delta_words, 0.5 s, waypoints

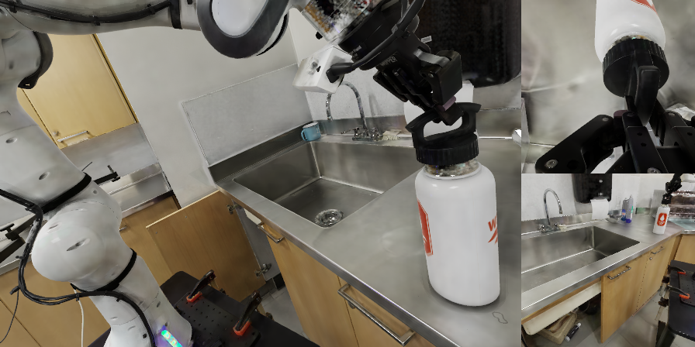R 214 107 335, 49 87 4, -5 -1 100, 17. Camera 400, -10 31 95, 95 32 0

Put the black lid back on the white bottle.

R right 1 down 17 away 1 tipright 1 close 17
